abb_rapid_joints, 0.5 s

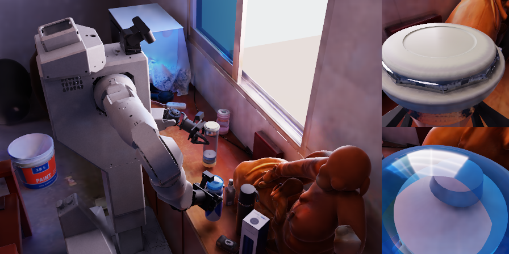R joints -7 -107 76 133 -61 31 -22, 293 -372 154, 81 32 -49, 37 -93 1, 70. L joints -16 15 -22 -124 1 29 26, 428 -39 174, 61 -75 -28, -78 -63 1, 68. Camera -228 -1433 1293, 31 77 -56, 93 -37 0
T_ROB_R: MoveAbsJ [-7.2,-107.0,75.5,133.5,-61.0,31.3,-21.9], vmax, fine, tool0;
T_ROB_R: g_MoveTo 70.1;
T_ROB_L: MoveAbsJ [-15.7,15.0,-22.0,-124.2,0.6,28.6,26.4], vmax, fine, tool0;
T_ROB_L: g_MoveTo 67.7;

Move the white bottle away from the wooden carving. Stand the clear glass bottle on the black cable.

T_ROB_R: MoveAbsJ [-7.4,-107.6,75.5,134.0,-61.0,32.1,-21.8], vmax, fine, tool0;
T_ROB_R: g_MoveTo 30.0;
T_ROB_L: MoveAbsJ [-15.2,15.1,-21.2,-125.1,1.1,28.7,26.7], vmax, fine, tool0;
T_ROB_L: g_MoveTo 26.6;
